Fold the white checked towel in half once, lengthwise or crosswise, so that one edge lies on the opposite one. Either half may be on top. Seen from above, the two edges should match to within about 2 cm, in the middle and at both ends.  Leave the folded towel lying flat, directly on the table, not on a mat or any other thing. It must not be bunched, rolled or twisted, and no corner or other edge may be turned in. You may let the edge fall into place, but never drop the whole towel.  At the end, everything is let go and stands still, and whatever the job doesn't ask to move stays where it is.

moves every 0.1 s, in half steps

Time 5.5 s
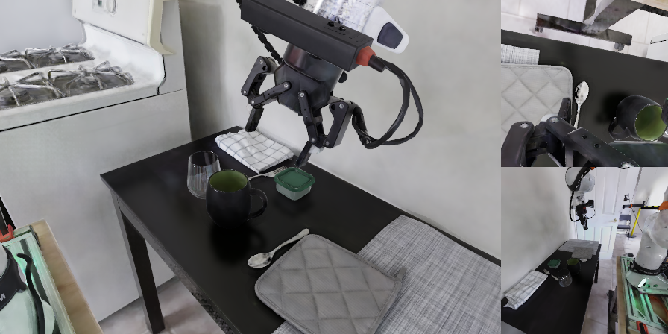C532 R511557352466594494425477562089e427453319

R497504530501502497487
R491508559500504493487
R487512587503506489489
R489512574501506490500
R488512577503508489487
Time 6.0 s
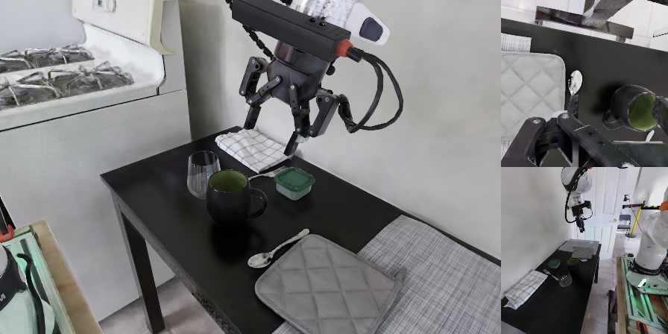C532 R509558362469595494425480563076e427453320

R489514579503508489488
R489516589504510488488
R489512570504508491500
R489516574504508491488
R489518579504510488488
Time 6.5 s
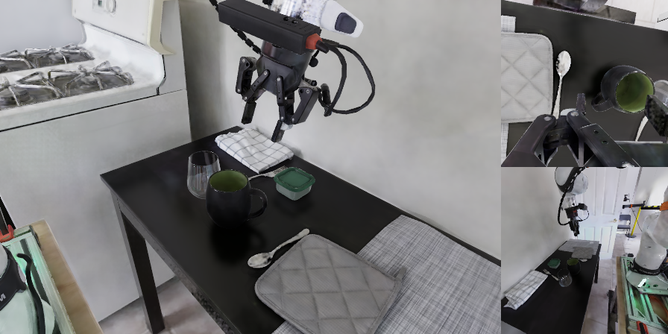C532 R508560375475597496425484565059e426453322

R490520591504510488489
R489516570504508491500
R489518574504508491491
R491518578504508491490
R491522590504510488493
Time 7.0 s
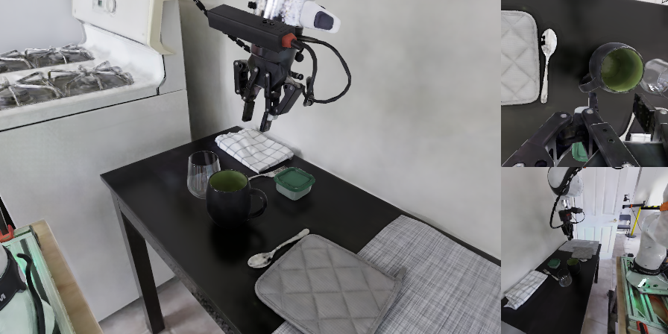C532 R506563389482598498427488567042e427453325

R491518571502508492500
R492518575502508492492
R492518580504508491492
R495520592504508488492
R497514572502506492500
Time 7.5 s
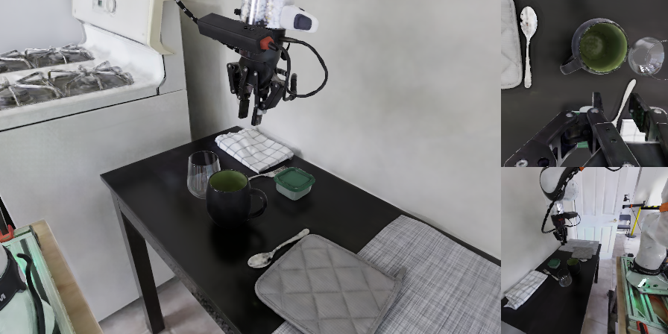C532 R503566403488599499428492569034e428454329

R497516577501506490496
R502516581501508490500
R502518592502508487500
R500522600501506486500
R502526604500506484500
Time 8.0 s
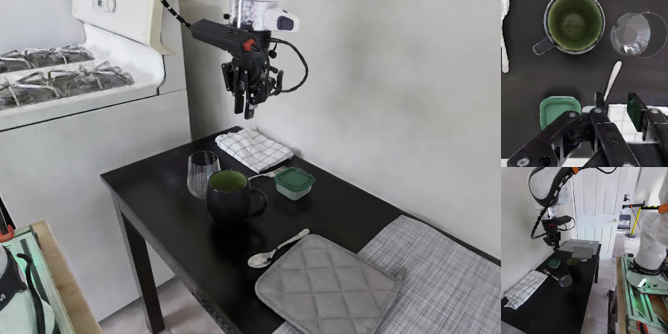C532 R500570418493600501430494571030e430455335

R504526603498506485500
R504528603498506485500
R506528602498506485500
R506528602500506484500
R506530602500506484500
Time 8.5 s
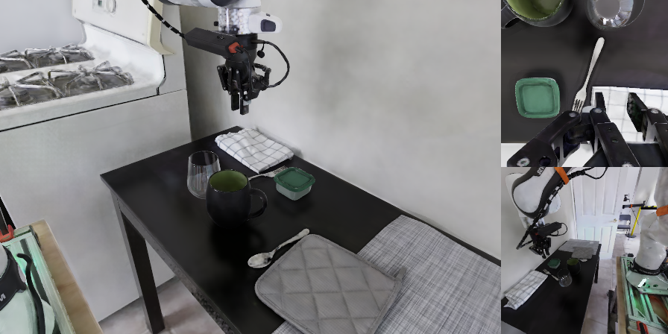C532 R497575435501600501432500574030e434459345

R504532603500506484500
R506532602498506485500
R506534602498506485500
R505536605501506486500
R507536604501504486500
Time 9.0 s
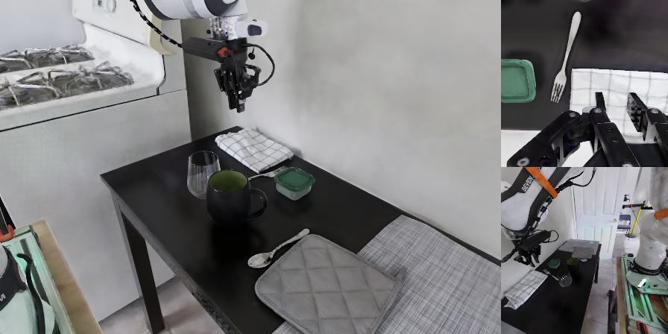C532 R495581451509600500435505575030e437465356

R506538602501504486500
R506540602500504484500
R508538598500504484500
R512528577500504488500
R514524566500504488500
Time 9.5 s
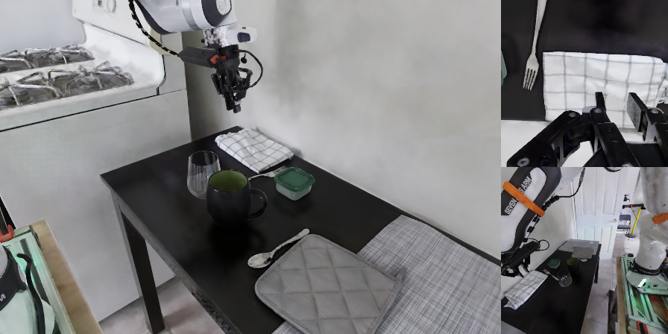C532 R492588467515599500436509576030e438473367

R517518555500504488500
R517514551498504489500
R514512546499502491500
R512512539498502492500
R514510531498502492500
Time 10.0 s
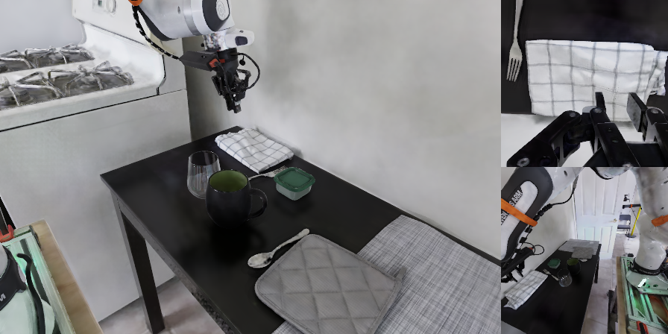C532 R492591474517598501437510577030e439478372

R513508525498502492500
R512506523498504492500
R511504522496504493500
R511504522496502493500
R512500516496502493500
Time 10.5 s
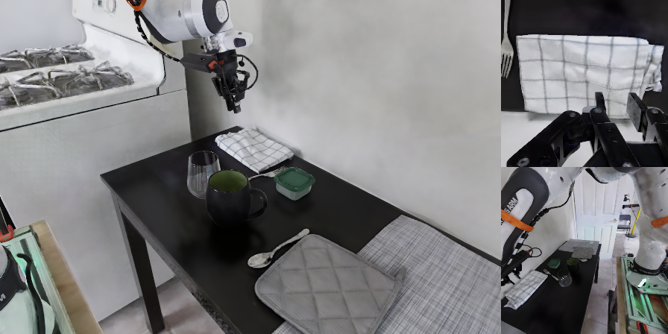C532 R492593477519598501438511577030e439481375

R512500509496502493500
R514498503496502493500
R513496502497502495500
R513494502497502495500
R511494503497502495500
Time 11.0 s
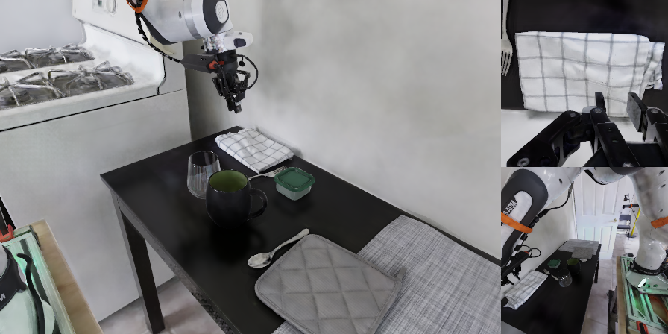C532 R492593478520598501438512578030e439482376

R508496502
R505500501
hold
hold
hold
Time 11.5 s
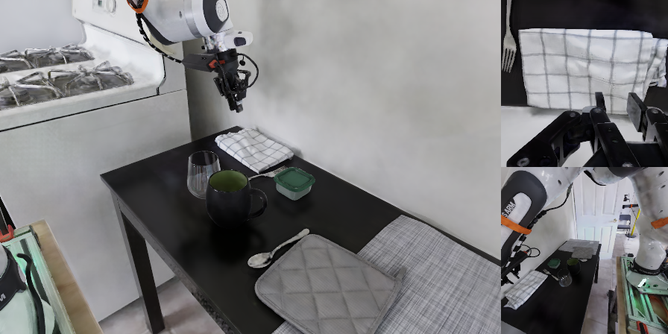C532 R494593479522598500439514578030e438483377

hold
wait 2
R493518519495498496500
R487540541491498489500
R486546546491498489500
R485562560491498485500
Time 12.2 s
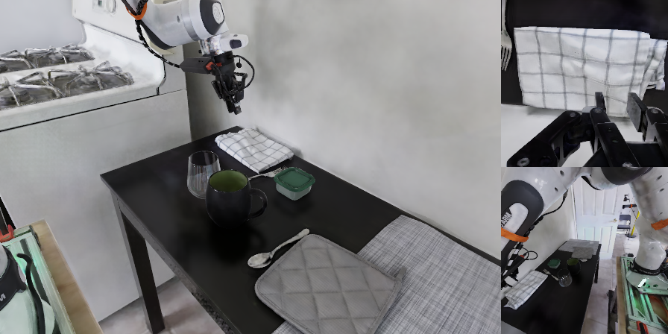C532 R492597482526597496439519577030e437487381

R488568566490496483500
R496558559491498485500
R498562558492498486500
R501560551493498488500
R504554545495498491500
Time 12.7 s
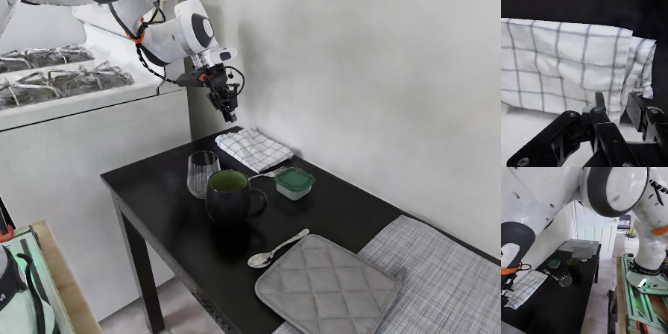C532 R489608491534594491440530574030e434501390

R506552534499498494500
R507546524
R508540514
R507532512
R506526510
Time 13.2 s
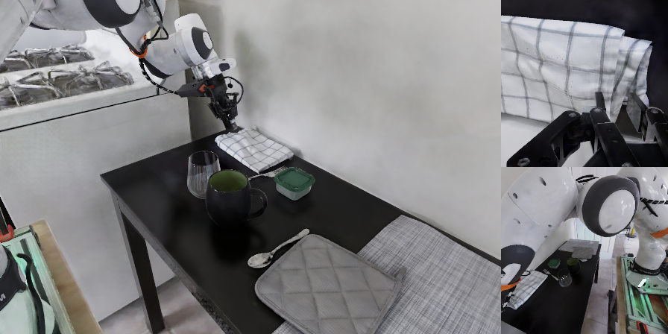C532 R489616493536593489440532573030e434510393

R503522510
R503522510
R502524508
R503524510
R503520510
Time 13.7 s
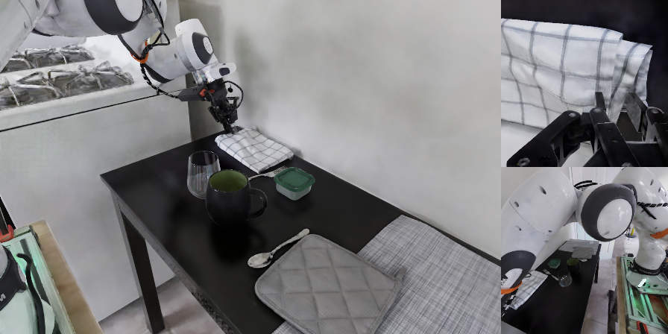C532 R489619493536593489440532573030e434512394

R503514510503498501470
R503510510504498500470
R503506510504498500473
R503506510503498501482
R501506509503498501491
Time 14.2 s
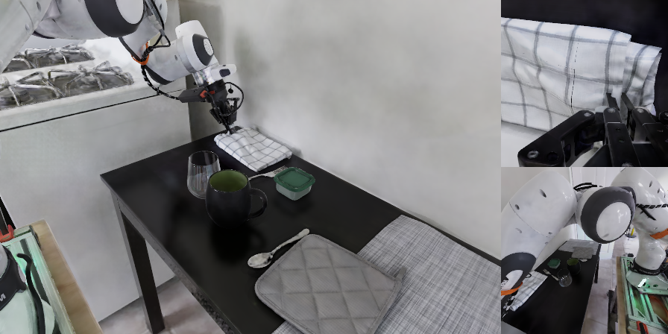C532 R489620493537592489440533573009e434513394

R501506509503498501491
R501506506503500501491
R500506504
R501504502
hold
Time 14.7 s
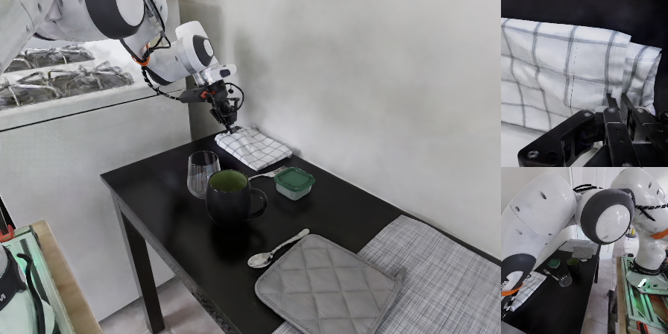C532 R490620494537592490440532573009e434514394

hold
hold
hold
hold
hold
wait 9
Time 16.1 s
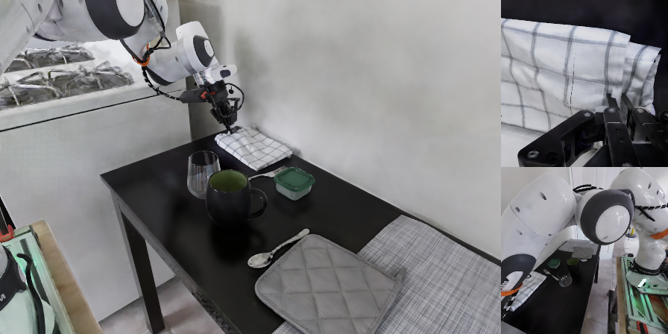C532 R490620494537593490440531574009e434514394

hold
hold
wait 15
R501494497511498510491
R500488496520498518491
R502478492532498525491
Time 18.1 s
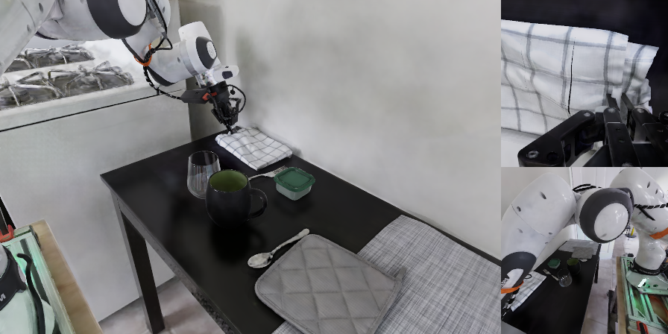C532 R490621496533594495439525576009e436512393

R503466482536498532491
R501456471537498534491
R500444465536496532491
R501434460537496529491
R503426458538496528491
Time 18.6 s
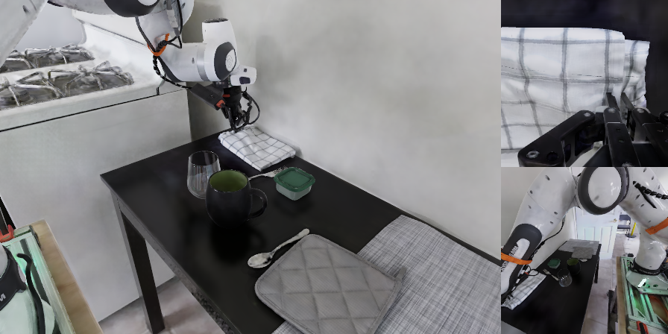C532 R493617495512598518438493579009e446501385

R496436463526496519491
R489450467515496510491
R481464476507494503491
R473472486504494500491
R476476491
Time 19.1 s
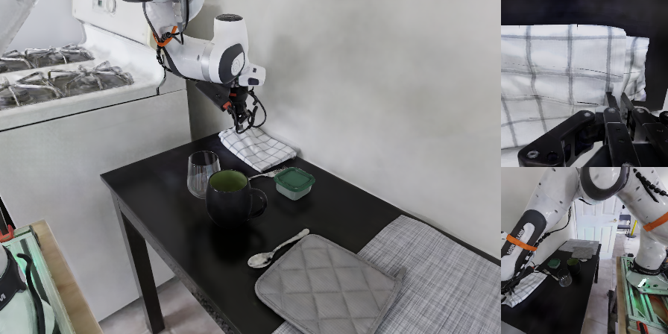C532 R494613492505596526439482577009e452495379

R482476490
R488478488
R493486488
R497494490
R499502494
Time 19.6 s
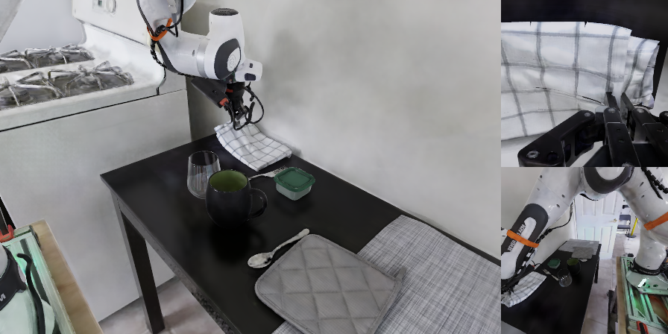C532 R492609491505596528438482576009e450491377

R502506499
R504506502
R505504504
R506504506
R506504506
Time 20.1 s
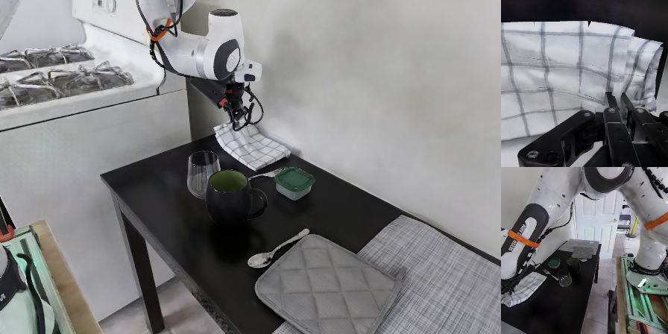C532 R492610490505596527438482576009e450491377

R506504506
R504504507
R503504505
R503504505
R503504505
R510474497511500510491
R518444487524500520491
R527418472534500529491
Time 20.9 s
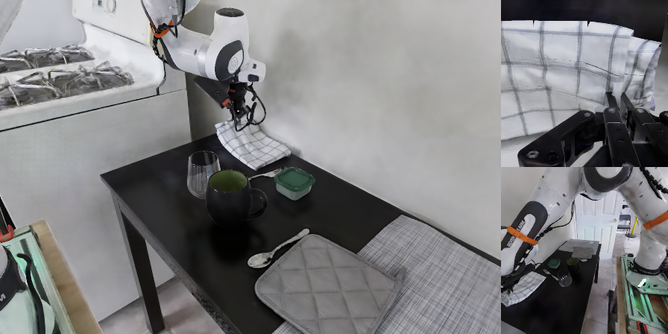C532 R494607491500594534439473575009e454490374

R533402450535500530491
R532404434535498530491
R523408430535498528491
R516438427537496529491
R514464426537496529491
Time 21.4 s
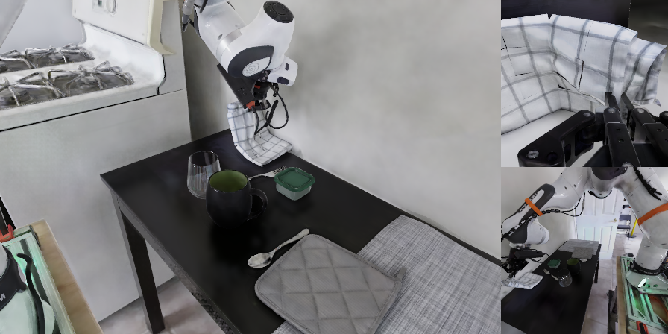C532 R503593484484582554448446566009e468486357

R512494432537496529491
R514514442539498530491
R512534455538498531491
R513542464537498529491
R516542465532498525491
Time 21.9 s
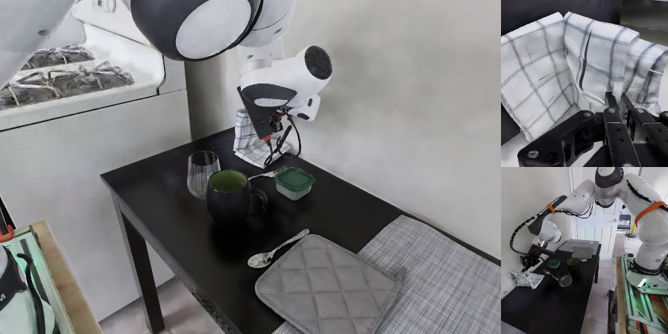C532 R510597470470563571460424551009e484496336

R518534464528498523491
R523522460521496515491
R528510462513496511491
R519498474509496506491
R513498483505496504491
